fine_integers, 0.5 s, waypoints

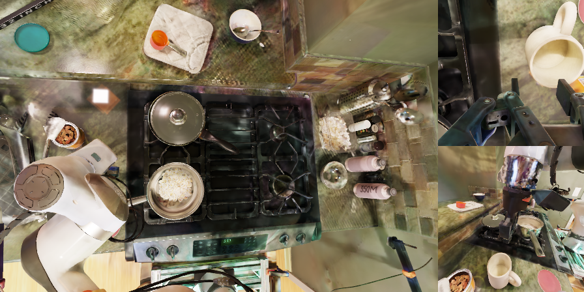R 469 402 183, 8 1 -100, 0 100 1, 46. Camera 444 216 929, 13 -23 -96, -1 -97 23
46908,40165,18338,56,30571,98,4602

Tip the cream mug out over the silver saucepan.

48099,40979,16272,-237,31445,37,4585
